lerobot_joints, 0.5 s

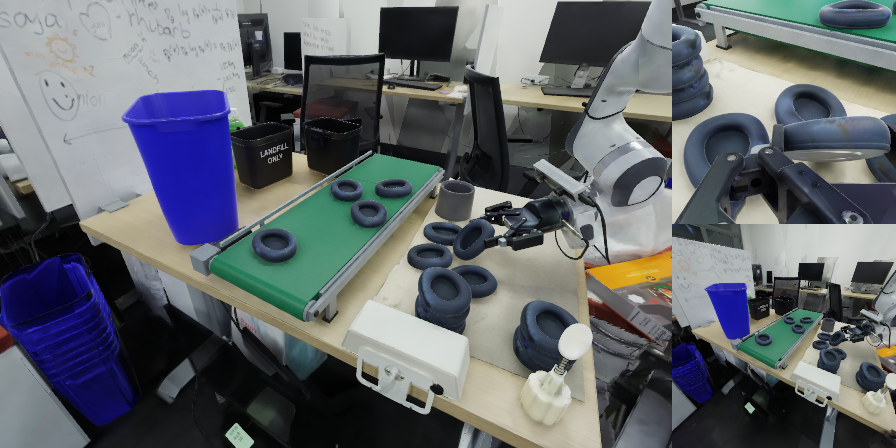R joints -9 46 -28 -118 90 88 19, 530 -102 67, 47 83 -31, 87 -49 0, 74. Camera 180 481 465, 72 -45 -53, -53 -85 0
{"j1.pos": -9.1, "j2.pos": 45.9, "j3.pos": -28.5, "j4.pos": -118.1, "j5.pos": 90.1, "j6.pos": 87.9, "j7.pos": 19.0, "grip.pos": 84}

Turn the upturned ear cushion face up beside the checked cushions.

{"j1.pos": -9.0, "j2.pos": 45.7, "j3.pos": -28.4, "j4.pos": -118.1, "j5.pos": 89.6, "j6.pos": 88.0, "j7.pos": 19.2, "grip.pos": 61}
